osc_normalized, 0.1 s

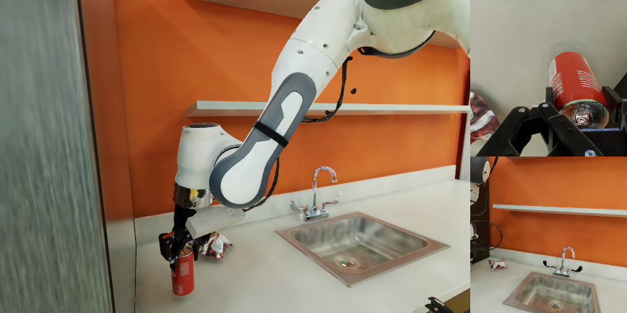R 493 386 220, 21 13 -97, -40 92 4, 57. Camera -44 462 547, 92 -38 -13, -38 -92 -3

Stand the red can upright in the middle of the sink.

[-0.001, -0.003, 0.001, -0.002, -0.004, 0.004, 0.62]
